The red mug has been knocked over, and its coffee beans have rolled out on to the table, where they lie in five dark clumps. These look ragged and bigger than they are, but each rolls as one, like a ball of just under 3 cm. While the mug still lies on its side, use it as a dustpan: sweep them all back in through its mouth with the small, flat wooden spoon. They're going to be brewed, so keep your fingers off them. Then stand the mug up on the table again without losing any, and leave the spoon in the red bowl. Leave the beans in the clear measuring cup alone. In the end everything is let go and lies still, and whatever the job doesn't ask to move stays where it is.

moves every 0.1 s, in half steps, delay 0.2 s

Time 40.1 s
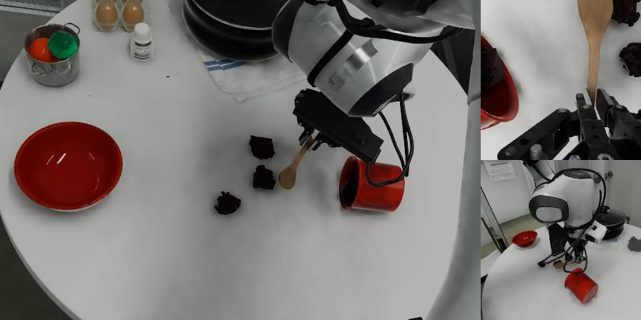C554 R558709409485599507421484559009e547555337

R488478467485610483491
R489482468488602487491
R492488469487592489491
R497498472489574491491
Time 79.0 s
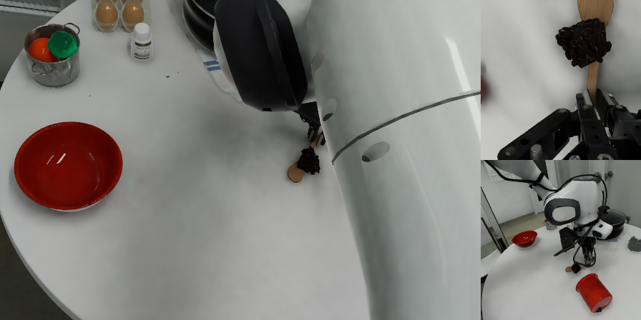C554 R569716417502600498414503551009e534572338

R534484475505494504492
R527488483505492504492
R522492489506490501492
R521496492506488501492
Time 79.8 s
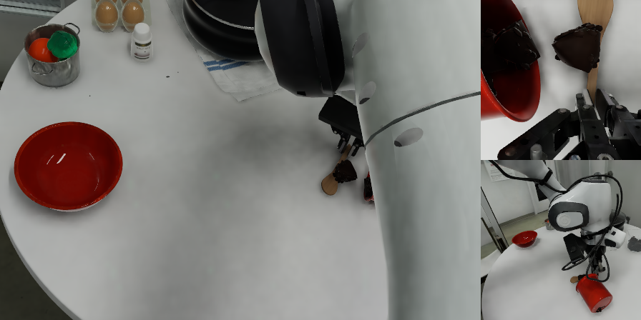C554 R580716413501600498412502547009e541571339

R516500498506488501492
R518500501506488501492
R518500501504488499492
R513500501504490499492
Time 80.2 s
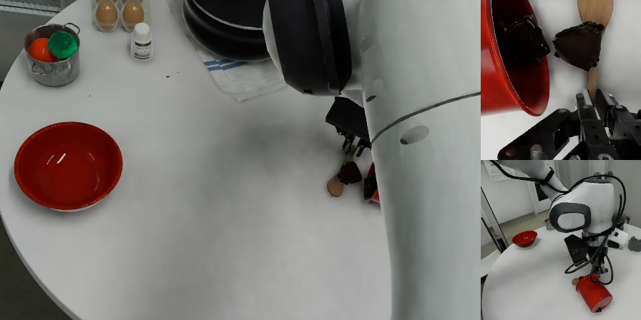C554 R582716413500600499410501544009e542571339

R506500501504492499492
R501500502504494499492
R500500503504494499492
R500500503504494499492
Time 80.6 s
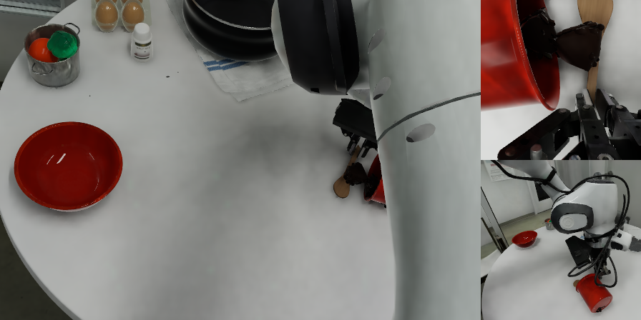C554 R584716413500600499410501543009e543571340

hold
hold
hold
R501500494
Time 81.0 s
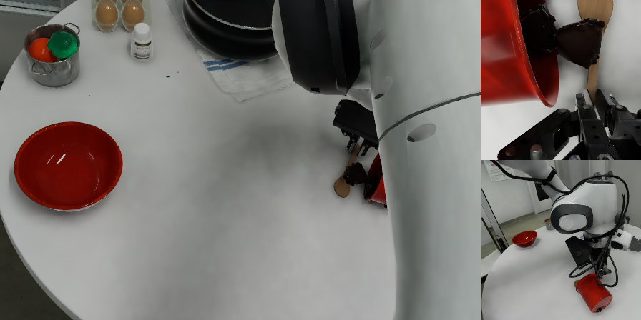C554 R584716414501600500409501541009e544571340

R501500494
R500500493
R500500493
R500500493
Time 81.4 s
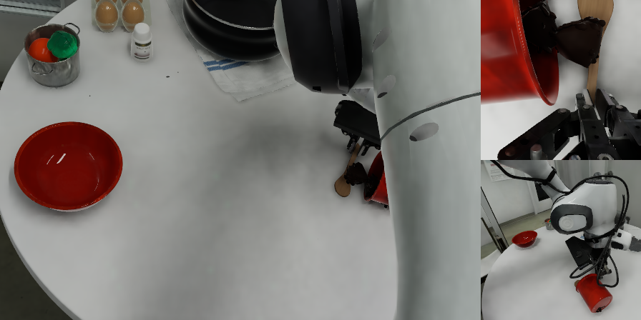C554 R584716414501600501409500540009e544571340

R500500493
R498500494
R498500497
hold
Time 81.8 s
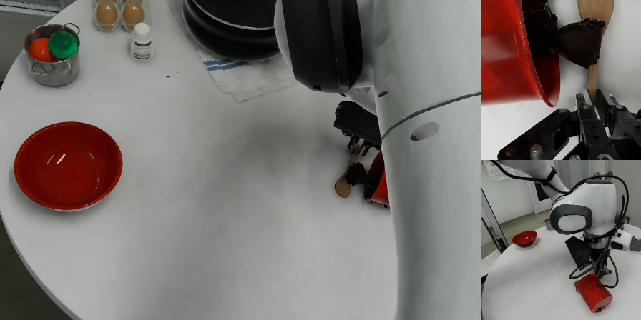C554 R584716414501600501409500541009e544571340

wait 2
R508496497
R518492497
R524484495498494501492
R529476496500488500492
R524472502505486511492
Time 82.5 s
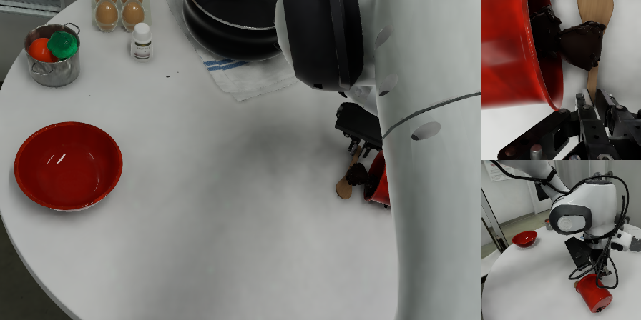C554 R585716413501600501408500540009e545570340

R517468513513486521492
R510464520522488533492
R510462527527490540492
R511462529530490545492
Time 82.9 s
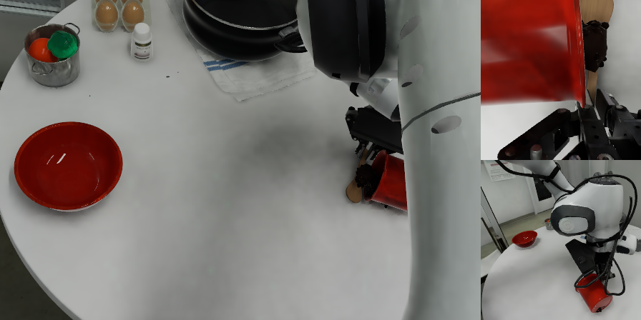C554 R587715412493600504406492533009e552568339

R510462530530490545492
R504466529530488545492
R500468530530488545492
R490470524526476528492
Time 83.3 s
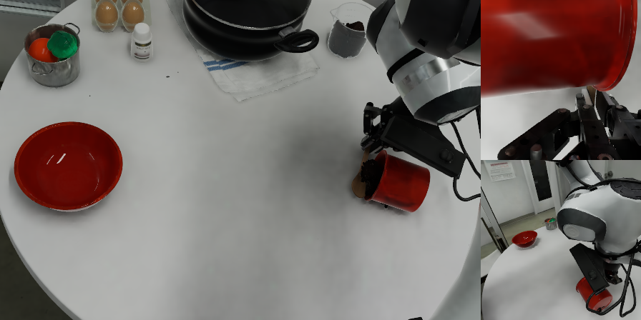C554 R588711414470594517409467526009e568564337

R485474516521464509492
R477476509520456493492
R468476504518452487492
R469476495514450482492
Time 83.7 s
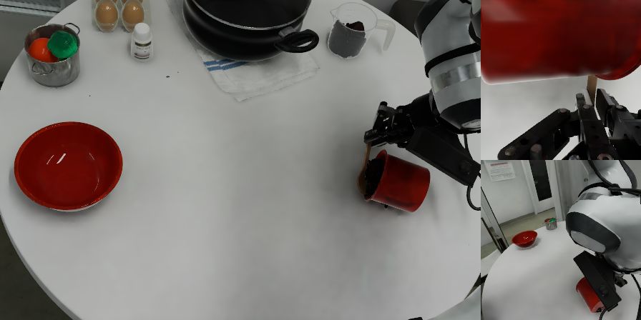C554 R587708416458588524411455507009e577563334

R478476486514450478492
R483476483515450477492
R486476481515450477492
R487476479515450477492
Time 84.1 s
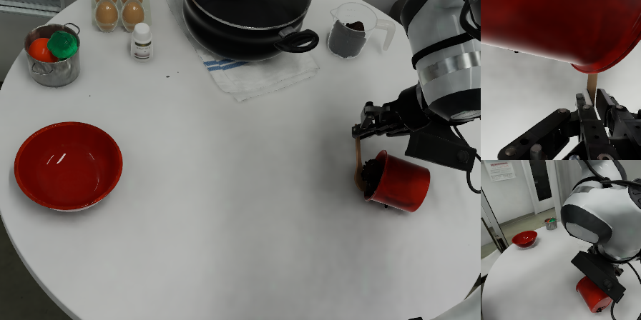C554 R580705416458588522410462480009e576560334

R489476481515450477492
R489476481514450475492
R487476482514450475492
R490476483515450477492
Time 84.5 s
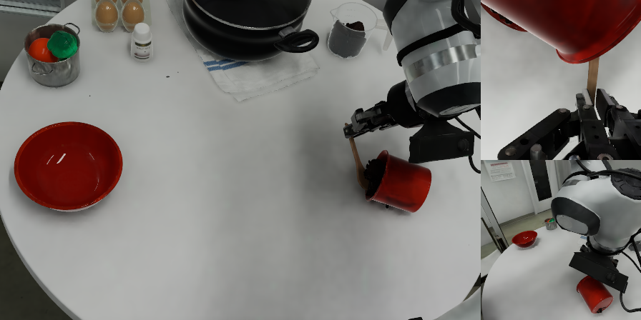C554 R576703414461590520415473455009e574555333

R490476483515452477492
R512472476515464479492
R535470470513474481492
R551470461509480491492
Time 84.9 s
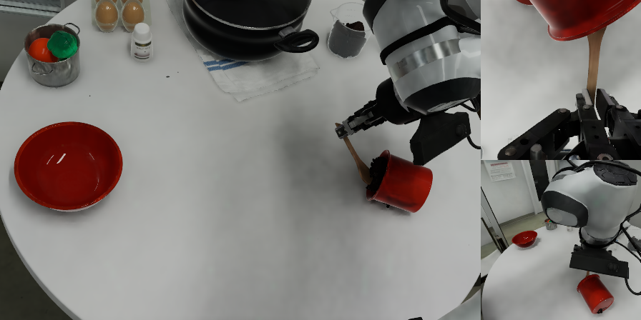C554 R572701412466592520426486435009e574551332

R557470453503480500492
R528472470501484504492
R491474487498486507492
R445476513496490505492
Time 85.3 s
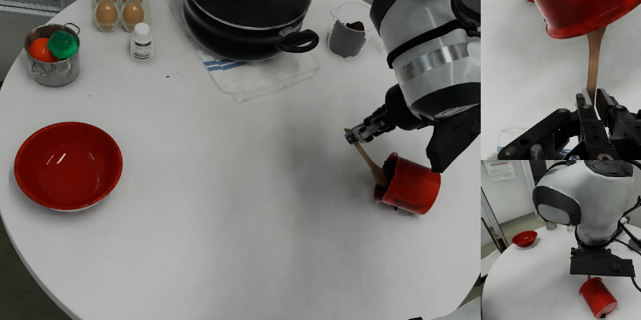C554 R578698407466592520432491427009e576547331

R415478530497494502492
R416484531492512496492
R430492529487530489492
R461504518481558477492
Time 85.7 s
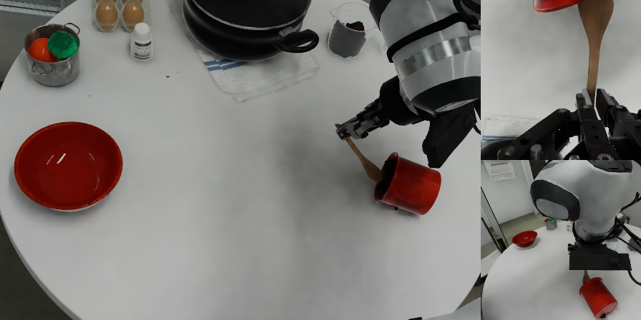C554 R567695409462591519435488425009e573546331

R484512509476580470492
R497516502468594466492
R500516503468596469492
R505506511477576475492
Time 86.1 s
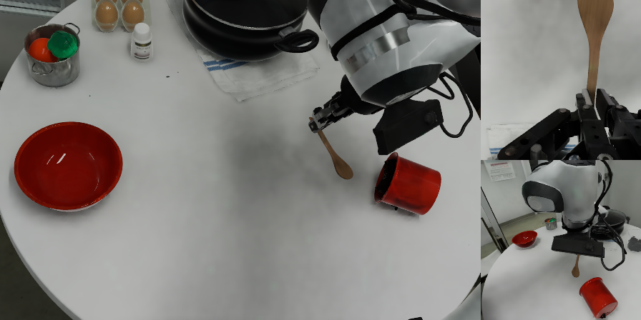C554 R559698410477596517414488450009e558546334

R505508514477572479492
R508514511475572483492
R515518511475564486492
R514518519479552485492
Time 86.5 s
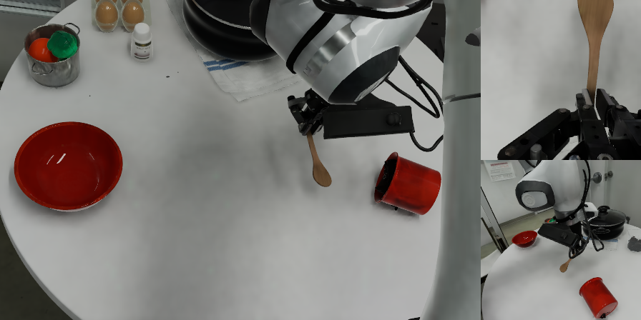C554 R557698408493599509401494487009e539547334

R514516522486534488492
R515514524491520491492
R515510524495512494492
R516506523496506495492
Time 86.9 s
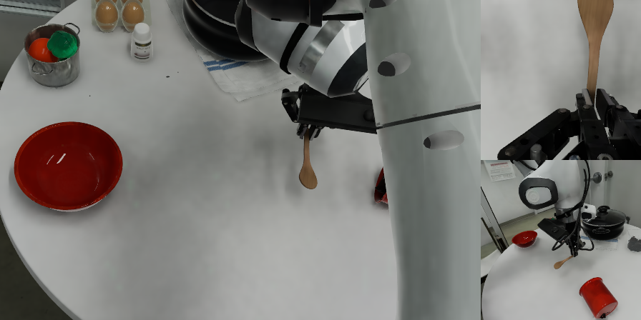C554 R557700408498600502400498507009e531550334

R514504522496504495492
R511502522496504495492
R509502519499504496492
R505504514
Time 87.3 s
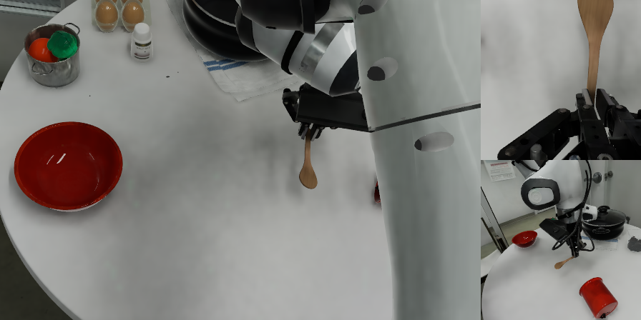C554 R558700409499600501400499509009e530552335

R500504507
hold
hold
hold
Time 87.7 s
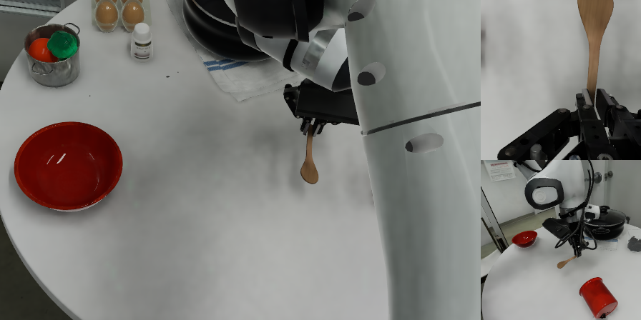C554 R559701411500600501401500510009e530553335

R500496497
R500496497
R500498497
R500498497
R500498497
R500498497
R500498497
R500498497
R500498497
R500498497
R499498498
R499496498
R499496498
R497496500
R497472500
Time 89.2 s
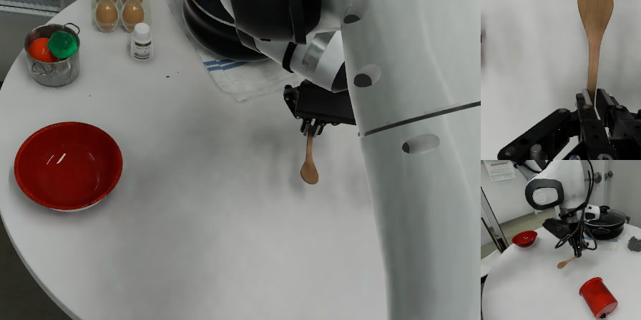C554 R559701411501600501401501511009e530553335

R497448500
R465424493
R434408484503500500492
R381428473507500500492
R343454461509500499492
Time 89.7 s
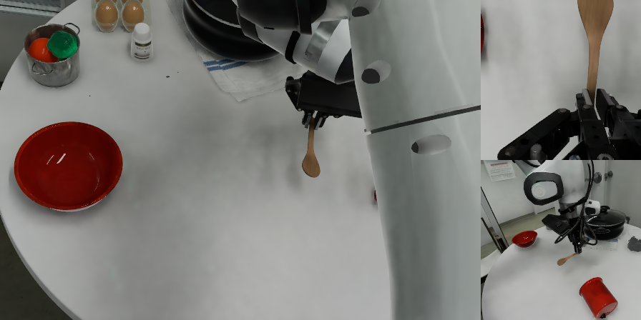C554 R556694412500600502401499510009e528548332

R322478456512500496492
R319494456515502494492
R323500461516504495492
R329500466518504497492
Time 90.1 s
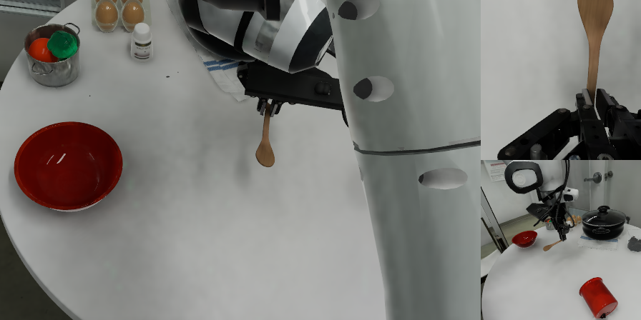C554 R530688407499600506400499508009e518541326

R333498471519506499492
R334496473519506499492
R334496475519506499492
R332498477520504497492
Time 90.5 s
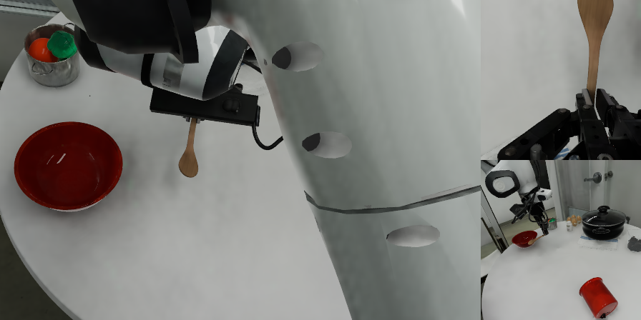C554 R502688401500599513400499508009e504540317

R333504481519504496492
R335510487521504495492
R372556501519504496492
R409598512516504495492
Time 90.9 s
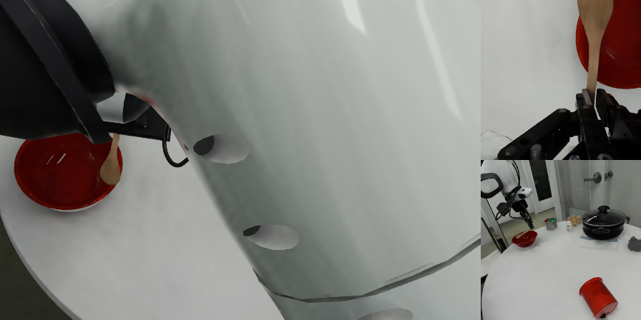C554 R475686394499598519400497508009e492542308

R458616523514504495492
R489616533511502495492
R498594534510502497492e491596529
R494570532508502501492e499576526
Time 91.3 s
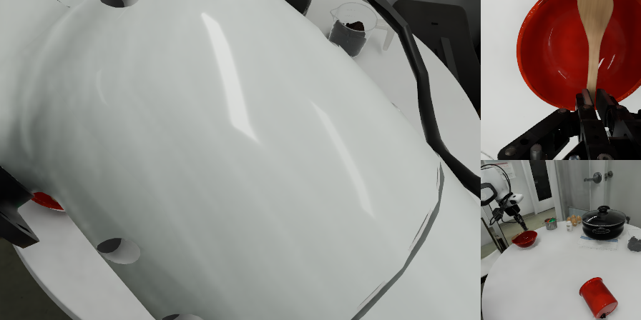C554 R464697392501597523400499509009e485551303

R488544528507502502492
R486526525507502502492
R485516521507500502492
R486514518
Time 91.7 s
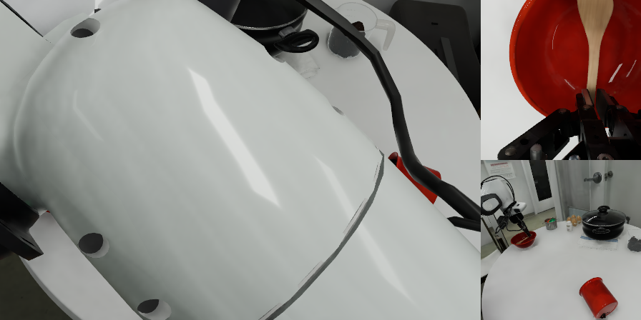C554 R465705394502597524400500509009e484559306

R489514515
R491514514
R494514512
R496512508
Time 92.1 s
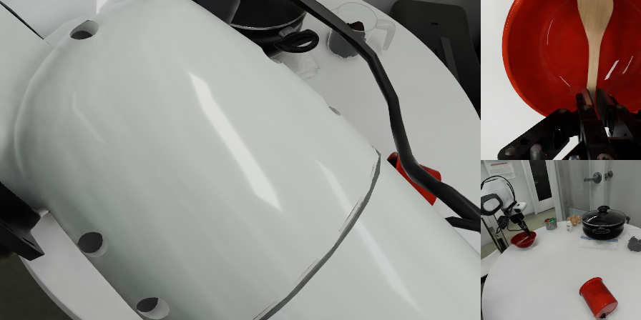C554 R464705395501597525400499509009e484560306

R498508507
R498502504
hold
R500496500
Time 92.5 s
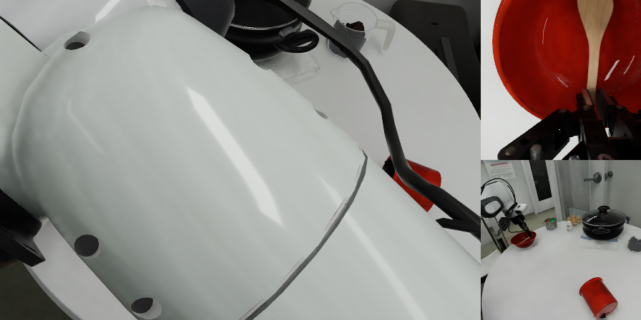C554 R464707396501596527400499509009e484563306

R502496499
R502496496
R502496496
R502496496
R502496496
R502496496
R502496496
R502496496
R502496496
R502496496
R502496496
R500496497
R500496497
hold
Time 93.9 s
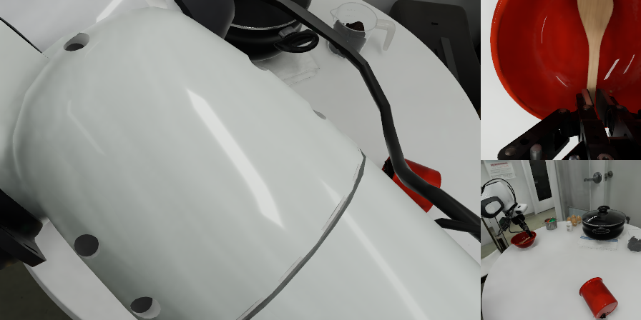C554 R464707396501596527400499509009e484563306

hold
hold
hold
hold
